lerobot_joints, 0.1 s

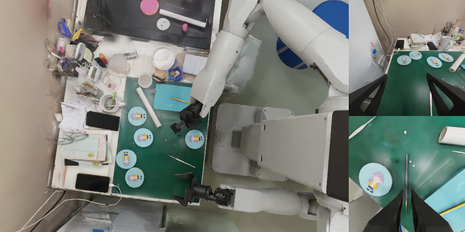R joints -58 -46 98 111 -99 -45 -37, 422 -58 37, 13 24 -96, 68 -73 -9, 18. L joints -31 3 2 -127 4 25 0, 452 232 152, 95 -2 -32, -2 -100 1, 89. Camera 483 -13 1214, 0 -6 -100, -99 -11 0
{"right_j1.pos": -58.3, "right_j2.pos": -46.4, "right_j3.pos": 98.0, "right_j4.pos": 111.2, "right_j5.pos": -99.5, "right_j6.pos": -45.0, "right_j7.pos": -36.7, "right_grip.pos": 20, "left_j1.pos": -30.6, "left_j2.pos": 2.8, "left_j3.pos": 1.7, "left_j4.pos": -126.7, "left_j5.pos": 4.1, "left_j6.pos": 25.1, "left_j7.pos": 0.1, "left_grip.pos": 99}

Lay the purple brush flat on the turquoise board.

{"right_j1.pos": -57.6, "right_j2.pos": -44.9, "right_j3.pos": 98.3, "right_j4.pos": 109.0, "right_j5.pos": -99.1, "right_j6.pos": -44.6, "right_j7.pos": -35.8, "right_grip.pos": 19, "left_j1.pos": -30.6, "left_j2.pos": 2.8, "left_j3.pos": 1.7, "left_j4.pos": -126.7, "left_j5.pos": 4.1, "left_j6.pos": 25.1, "left_j7.pos": 0.1, "left_grip.pos": 99}
